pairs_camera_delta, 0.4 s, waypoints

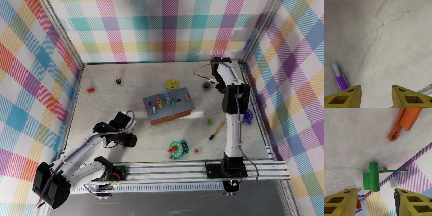R 410 -111 1081, 60 44 67, 59 -80 0, 40. L -161 168 920, 27 32 91, 91 22 -35, 31. Camera 959, -1 -49 -87

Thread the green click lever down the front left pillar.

R: position x=+14 y=+16 z=-9 rotation rx=-6.2 ry=+3.0 rz=-1.5 grip=+1 | L: position x=-34 y=+10 z=+6 rotation rx=+1.5 ry=-11.8 rz=-5.9 grip=+1
